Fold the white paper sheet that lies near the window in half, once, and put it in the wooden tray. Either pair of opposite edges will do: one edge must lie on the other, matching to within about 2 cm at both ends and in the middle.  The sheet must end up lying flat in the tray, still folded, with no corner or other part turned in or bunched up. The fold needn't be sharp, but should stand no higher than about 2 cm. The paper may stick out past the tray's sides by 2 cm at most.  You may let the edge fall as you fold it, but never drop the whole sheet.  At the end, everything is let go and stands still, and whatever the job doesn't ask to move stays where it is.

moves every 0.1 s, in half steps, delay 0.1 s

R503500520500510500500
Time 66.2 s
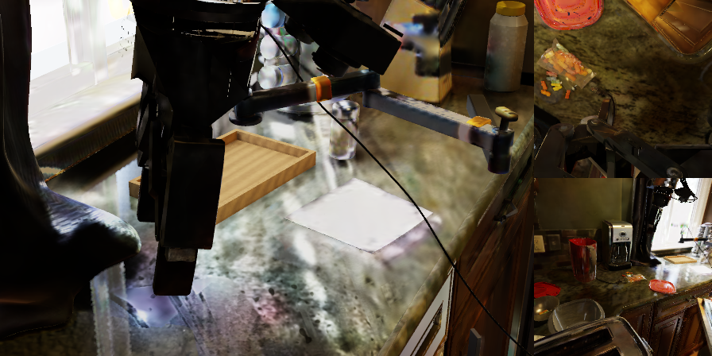C525 R484569368483598496523499403083e611508404

R507498539498520499500
R517498583497532498500
R528496620497540498500
R541494657497548498500
R550492678498552499500
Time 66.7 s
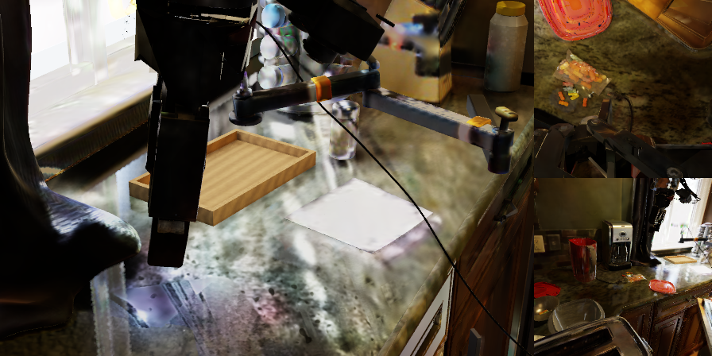C525 R484569379484599496508497400083e613509403

R555492686500556497500
R557494685498558496500
R555496681498560496500
R554498680498562496500
R552498679496566495500
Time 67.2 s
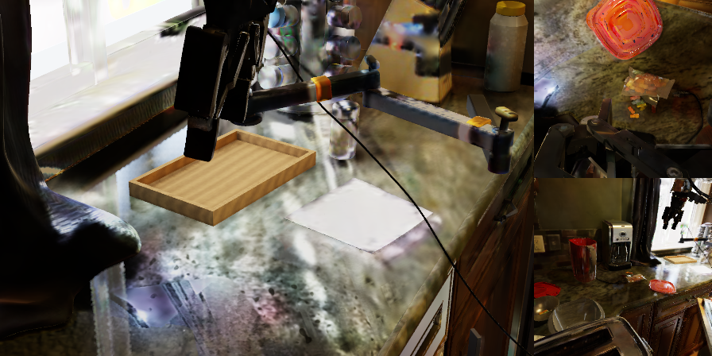C525 R491567414484599499473494404083e620512401

R550496678497568493500
R548492678496570492493
R542490679497572490493
R538490681497574490490
R536490685495574489500
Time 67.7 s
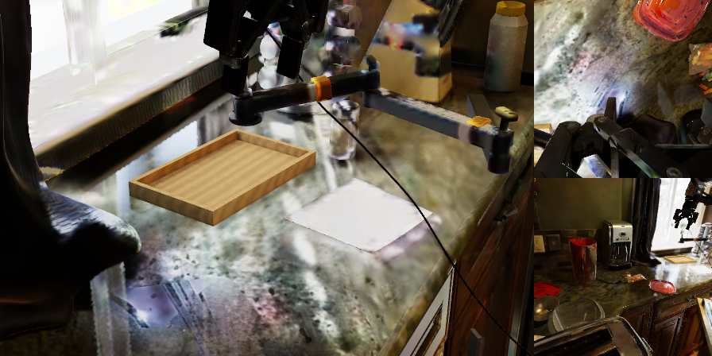C525 R500567448484599502435491425075e619511398

R535490686495574489490
R533490688494574488495
R533490688495574487490
R532490690495574487495
R531488688492574487490
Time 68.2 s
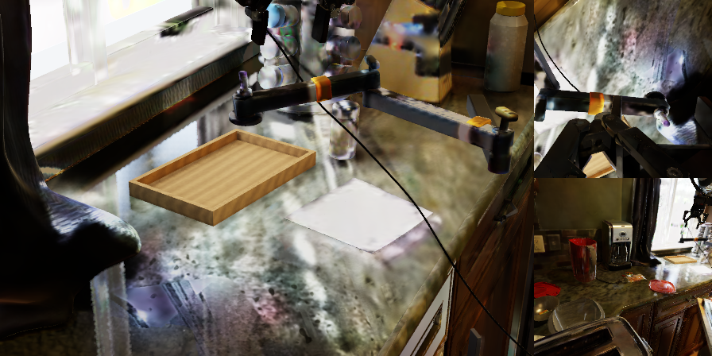C525 R507567482488599505408491463064e605507400

R527488686491574489494
R526494685490572490490
R523500685490570490495
R522522683493566490491
R519542680493564490500
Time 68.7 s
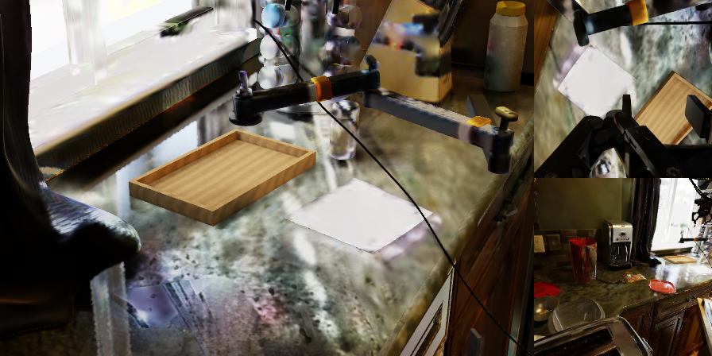C525 R515567516493600504401492508050e583506412

R515578665493562490491
R513604651493558490495
R509634622493554490491
R506652602494550491495
R501664574497546493495
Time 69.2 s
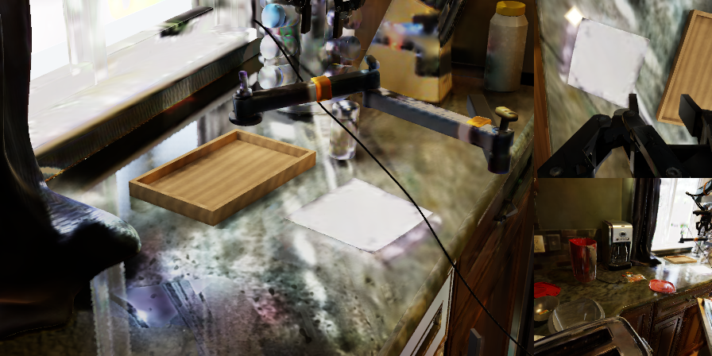C525 R520585543497600501410497543037e561515428

R499670553498544496500
R499668536500532497500
R500666524500522500500
R501644516499512502500
R500626510500508503500
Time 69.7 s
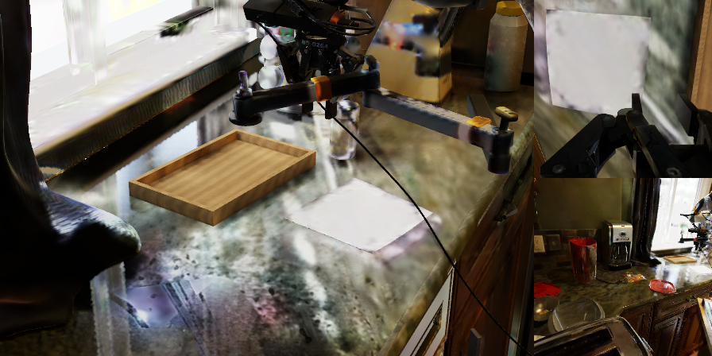C525 R520618552502600500420501561034e550526438

R499590509500506503500
R498564506
R496534502
R496514502
R497502500
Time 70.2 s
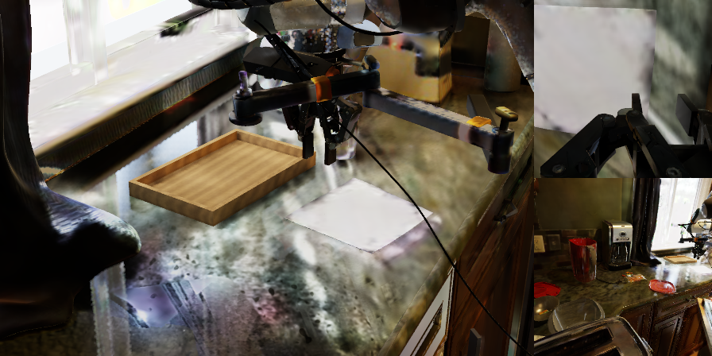C525 R521634553503600500422502563034e546531442

hold
hold
R496498499
R497498498
R497498498
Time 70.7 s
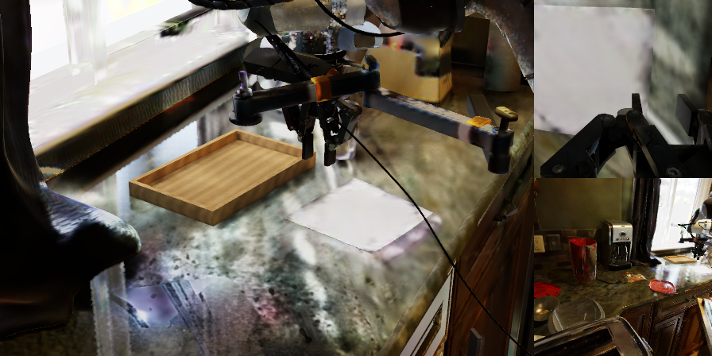C525 R521634554502600500423501563034e546531442

R498496496
R498496496
R500496497
R501498496
R502500497
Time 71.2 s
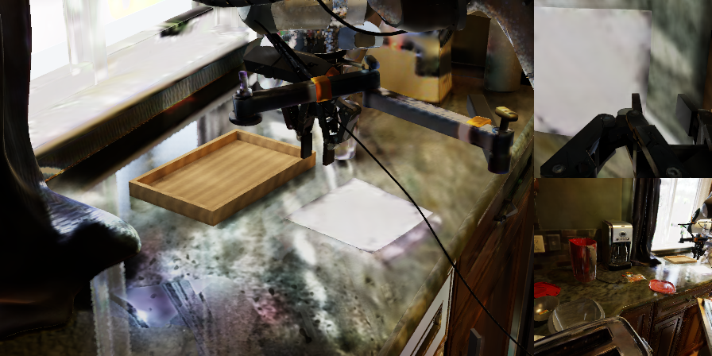C525 R520634554501600500423500563034e546531443

R502502497
hold
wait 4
R503516500
R504532498
R507558497499498502500
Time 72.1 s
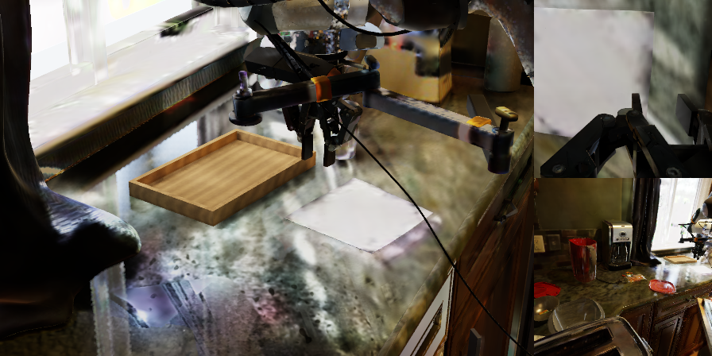C525 R520635553500600500422500563034e546531443

R508580499
R509580504
R509574509
R505558511
R502544511
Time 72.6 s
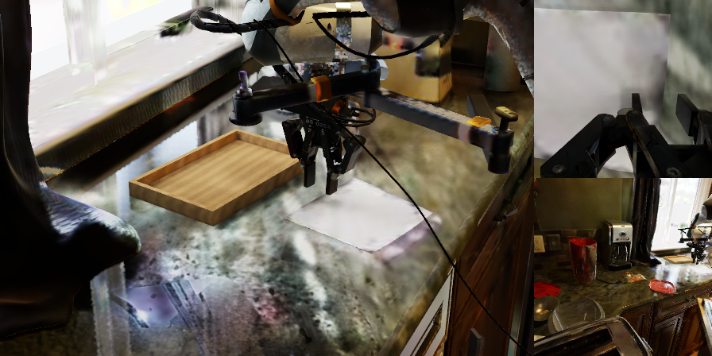C525 R521646551499600499422500563034e546533444

R502528511
R502518511
R502512511
R502510511
R502510511
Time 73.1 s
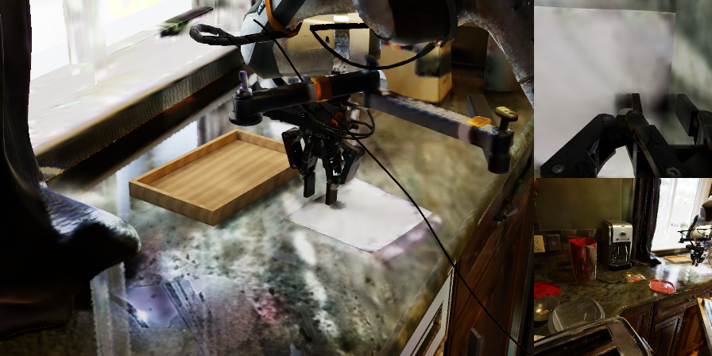C525 R521649551499600499422500562034e545535445

R500508510
R500504510
R500504507
R501504506
R500504503
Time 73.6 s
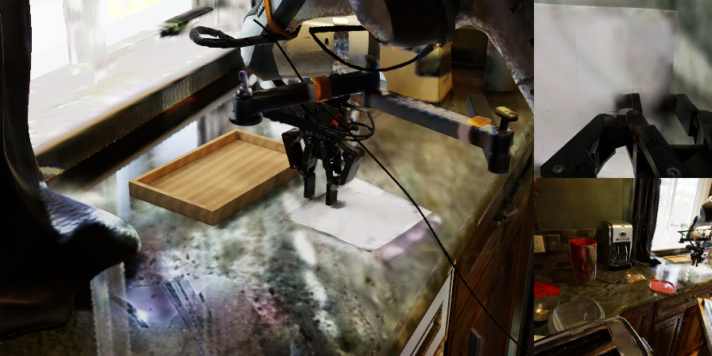C525 R521650552499600500422500562034e544535446

hold
hold
hold
hold
hold
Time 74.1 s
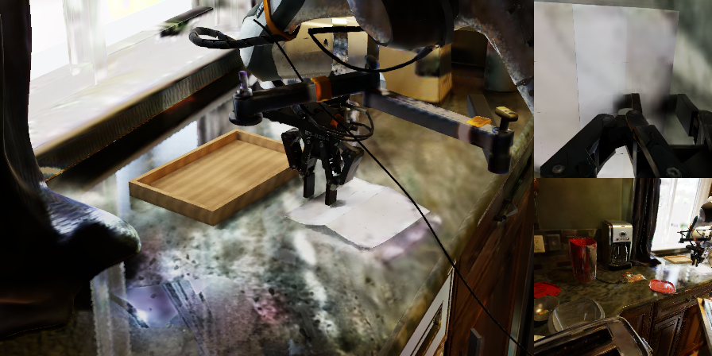C525 R521650553499600500422500562035e544536446

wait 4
R503502500498500499465
R501502498498500499465
R501502498500500500467
R500506497501500498477
R505508493500500497487
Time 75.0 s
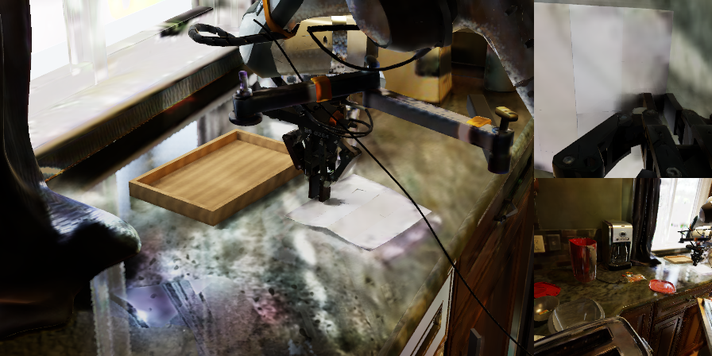C525 R521650554499600499422500563011e544536446

R505506493500500497491
R505506493500500500491
R505504493500500500491
R505504493
R505504493
R505504493
R505504493
R502486494
R502468494
R498426496
R495384497
R491338499502500501491
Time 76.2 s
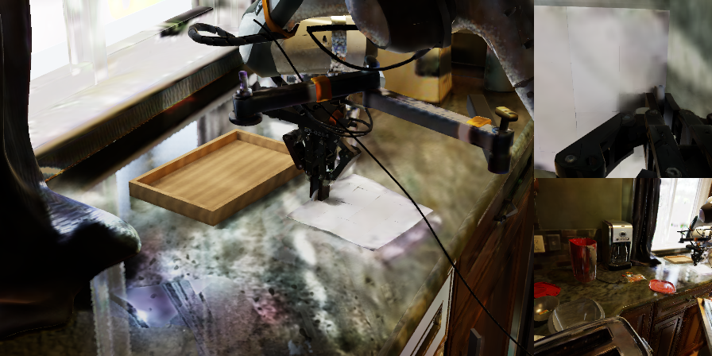C525 R521648554500600499422500562009e544536446

R487308498504500505491
R485294494507502510491
R487296491508502513491
R477304494510502514491
R466314500510502514491
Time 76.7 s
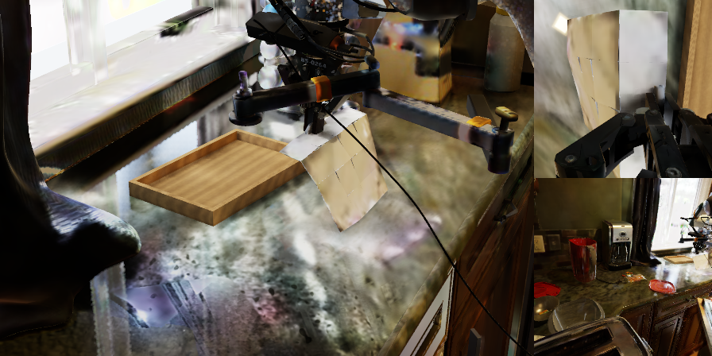C525 R518620557494600504421493561009e549528441

R433348519511502515491
R405378533512502514491
R378426548511504515491
R360464560510504517491
R363492569511504515491
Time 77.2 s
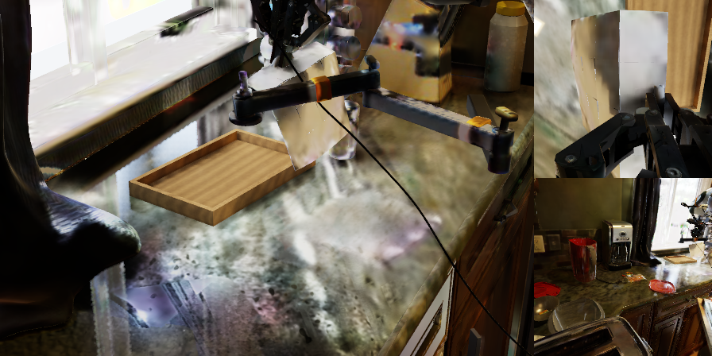C525 R503597561484598511421480558009e551526440

R374502575511504515491
R390502572512504514491
R405494568514504515491
R427484554512504514491
R443476543509504511491
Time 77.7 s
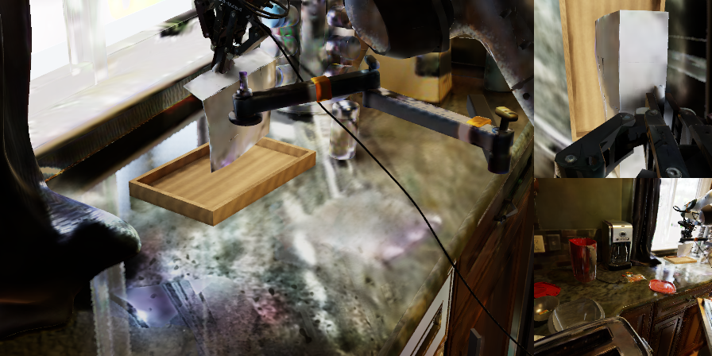C525 R482604571477596516422472556009e544539449

R464468531507504510491
R477462523506506509491
R487460515504506508491
R489458512503506507491
R490460507503506507491
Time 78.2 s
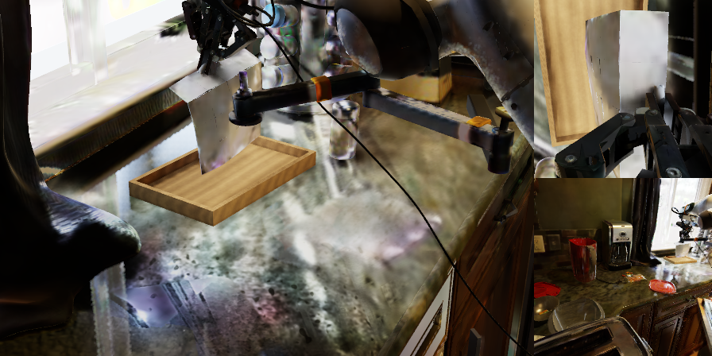C525 R478605575475595518423469555009e543545453

R489462505503506507491
R492470501501504506491
R496480499
R500488497
R502494494
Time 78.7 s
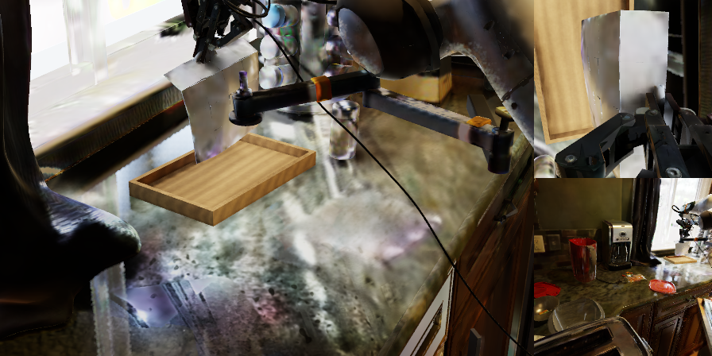C525 R476601576473594521425466556009e543545453

R503498492
R503498492
R503500492
R503500492
R503502492
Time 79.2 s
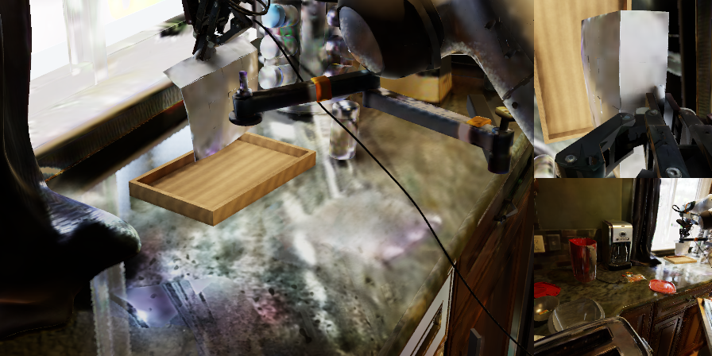C525 R476600576472594521425465557009e543545453

R503502495
R503502495
R502502497
hold
hold
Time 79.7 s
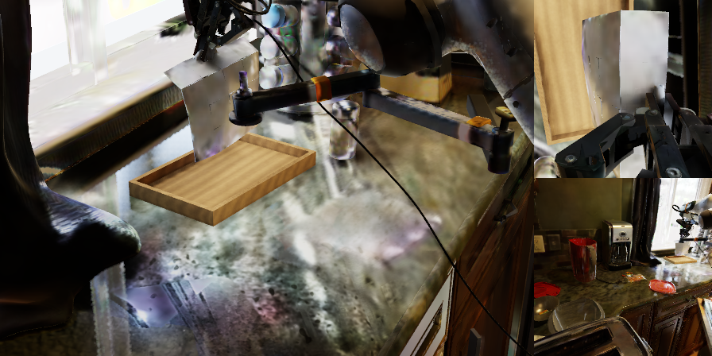C525 R476600576472594520425466557009e544544453

hold
hold
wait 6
R503516502
R504532501504498498491
R507544500
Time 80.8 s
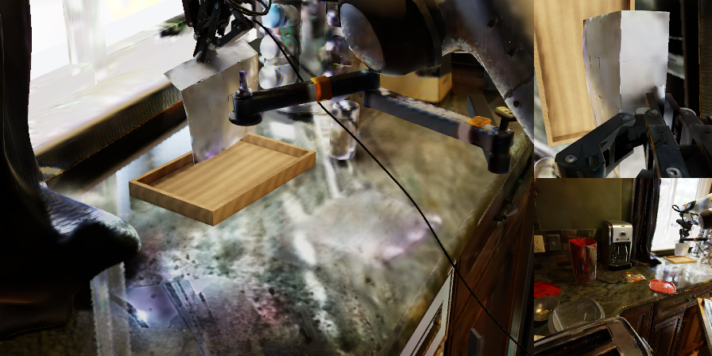C525 R476601575472594519425466557009e543544453

R508548499
R512552496
R513552495
R512564496
R507576497
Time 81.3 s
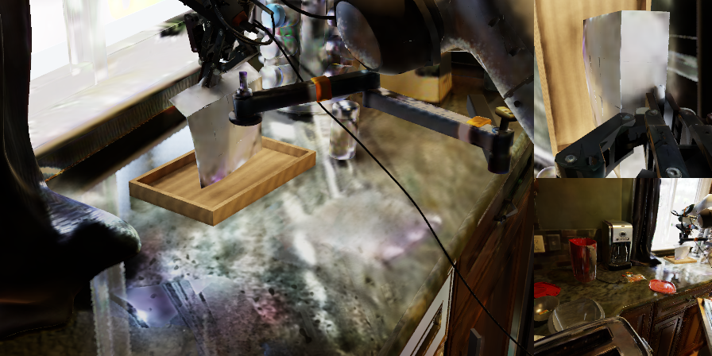C525 R478611574474595520424467557009e542543451

R499594502
R493608507
R487612515
R484614523
R483598527
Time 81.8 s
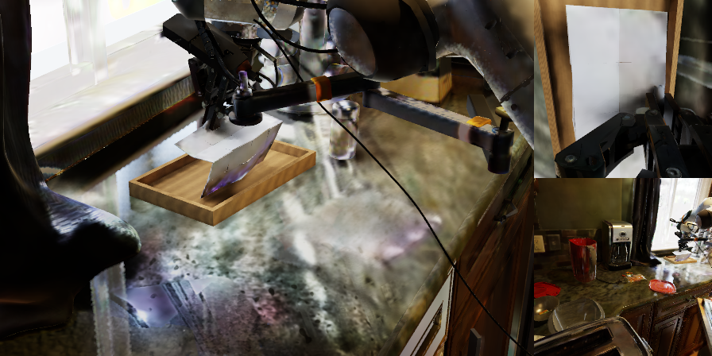C525 R479629572474595519424468557009e540545451

R485584528
R489560529
R492544529505498503491
R492524529504498505491
R490512527504500505491
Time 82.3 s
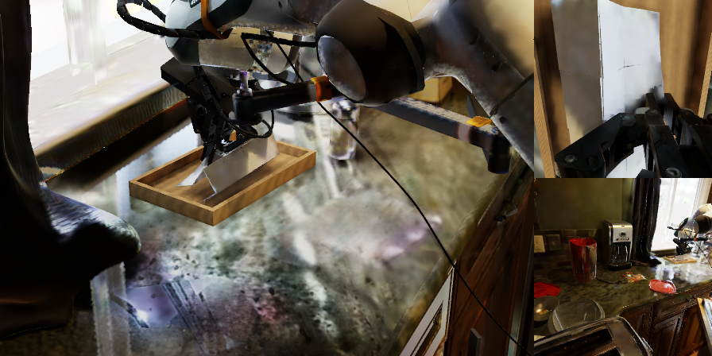C525 R478643572475595519424469557009e538551453

R489504529505500506491
R489502529507500505491
R489504526505500503491
R489504526505498503491
R491504523
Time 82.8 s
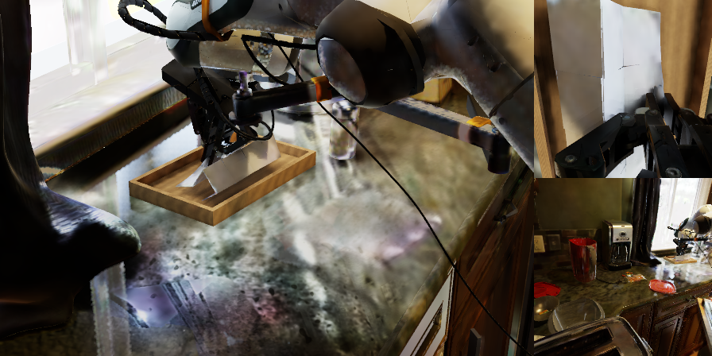C525 R478643573474595519424468557009e538552454

R493504520
R496504512
R497502505
hold
R500498497
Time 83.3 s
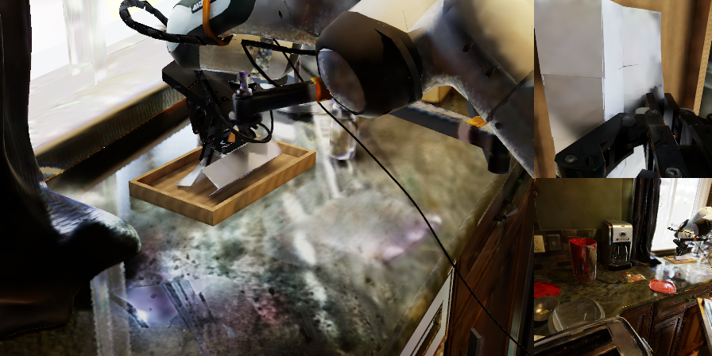C525 R477644576473594521424466556009e538555456

R501496496
R502498497
R502498497
R502498497
R502498497
R502498497
R502498497
R502480497
R502462497
R502426497
R503396495
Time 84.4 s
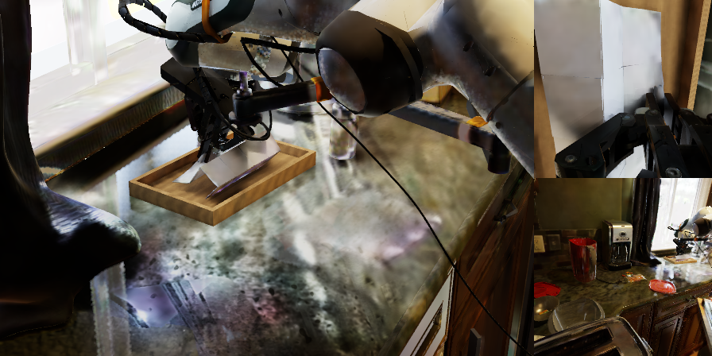C525 R476642576472594521424465555009e539554455

R506376492
R508368489495502497491
R509370487495504494491
R511374488495504494491
R511386491496506492491
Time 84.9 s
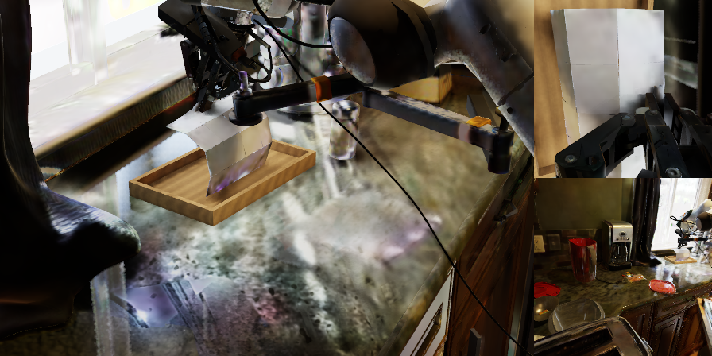C525 R475619577469593521424463553009e541547453

R512396494496506492491
R512420496496506492491
R511442498496506492491
R513470499497506490491
R513490499497506490491
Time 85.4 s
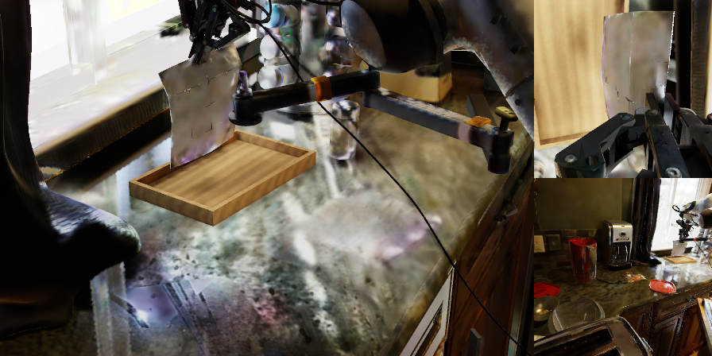C525 R474600576469593521424463553009e544544453

R513502499497506490491
R513506499499506492491
R513506499499506492491
R512506501497506493491
R508506499497506493491
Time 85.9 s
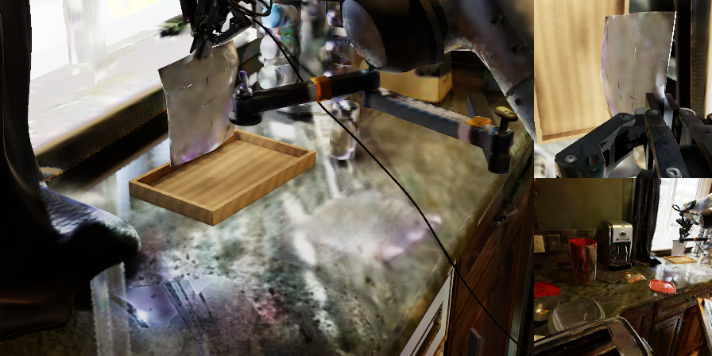C525 R475599576470593521424464554009e544544453

R504504501498504496491
hold
hold
hold
hold
